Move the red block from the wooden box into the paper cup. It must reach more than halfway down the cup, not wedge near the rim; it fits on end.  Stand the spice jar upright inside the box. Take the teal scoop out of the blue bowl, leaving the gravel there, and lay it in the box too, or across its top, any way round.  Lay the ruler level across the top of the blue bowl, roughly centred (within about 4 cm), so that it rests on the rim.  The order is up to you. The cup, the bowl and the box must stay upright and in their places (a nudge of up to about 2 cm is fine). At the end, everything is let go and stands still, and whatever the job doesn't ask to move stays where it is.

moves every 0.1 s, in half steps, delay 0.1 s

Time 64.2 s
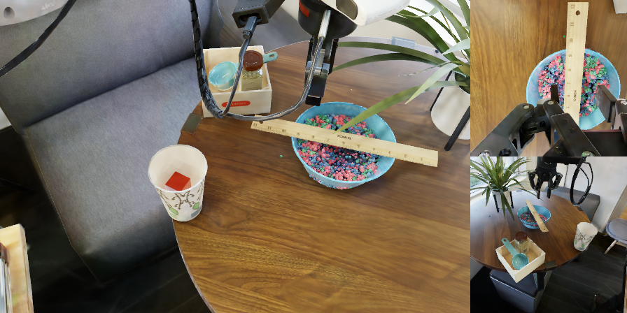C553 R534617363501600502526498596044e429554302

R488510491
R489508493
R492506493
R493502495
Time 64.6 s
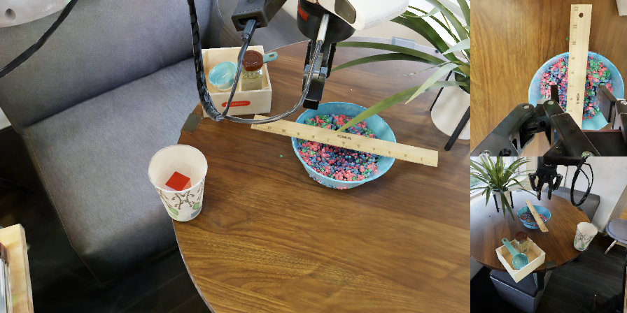C553 R533619362500600501526499596044e429554302

R496500498
hold
hold
hold
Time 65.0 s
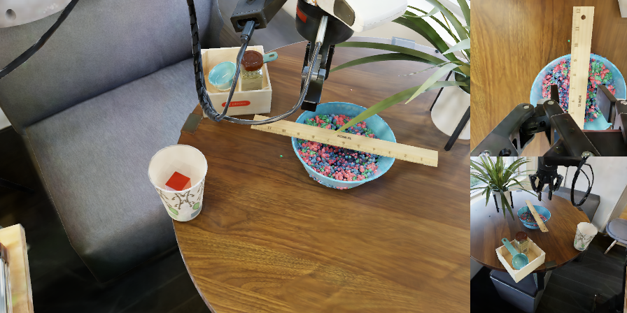C553 R533619362499600500526500596044e429554302

hold
hold
hold
hold
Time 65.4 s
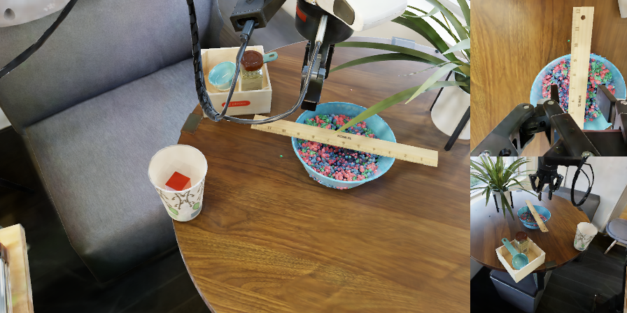C553 R533619362499600500526500596044e429554302

hold
hold
hold
hold
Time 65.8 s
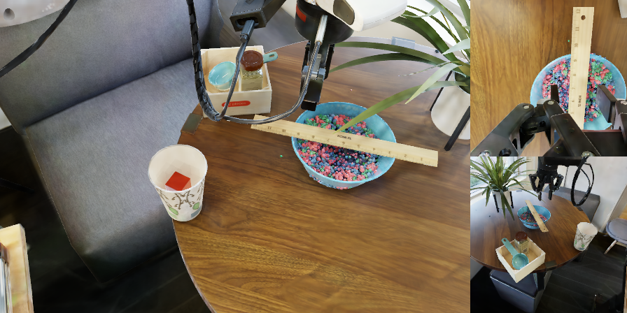C553 R533619362499600500526500596044e429554302

hold
hold
hold
hold
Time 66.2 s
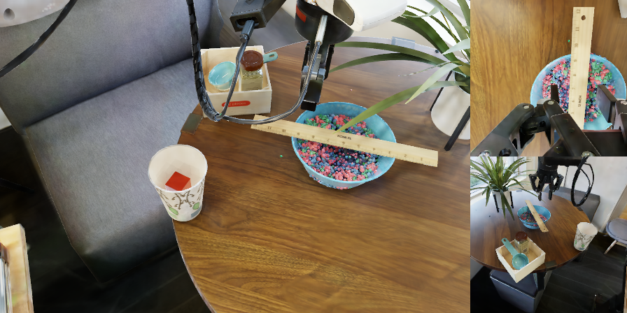C553 R533619362499600500526500596044e429554302

done
